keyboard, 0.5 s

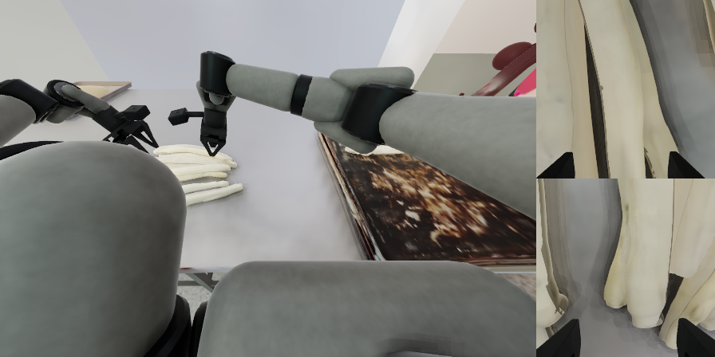R -174 295 418, -29 96 -1, -18 -5 98, 44. L -368 295 414, 48 88 1, -9 6 -99, 42. Base. Camera 422, 0 72 70, 100 0 0

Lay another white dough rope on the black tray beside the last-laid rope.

L> x1 B 0 25 0.0
